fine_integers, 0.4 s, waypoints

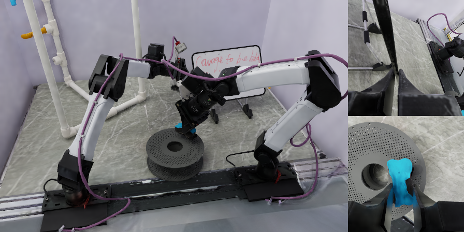R 157 -68 119, 45 41 -79, 63 -77 -4, 29. L 387 -143 156, -28 -95 -9, -82 19 53, 7. Camera -601 100 752, 79 -13 -60, -16 -99 0
15693,-6789,11908,-25972,-9095,-8711,2851,38715,-14327,15619,13508,-10213,5417,695

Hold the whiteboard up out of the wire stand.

15696,-6501,12579,-26298,-8882,-8732,0,38762,-14465,14411,13560,-10006,4940,0
